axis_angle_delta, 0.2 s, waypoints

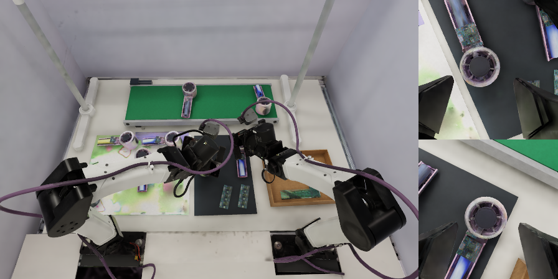R 347 -123 82, 75 36 -56, 47 -88 7, 79. L 253 18 94, 61 -27 -74, -33 -94 7, 78. Camera -113 9 851, 52 0 -86, 2 -100 2

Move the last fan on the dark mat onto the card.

right position: 1.5 0.8 -2.2; rotation: 0.49 -0.24 -0.84 0.2; gripper: 7.9
left position: 1.0 -0.1 -3.5; rotation: 0.80 0.60 0.01 1.5; gripper: 7.9
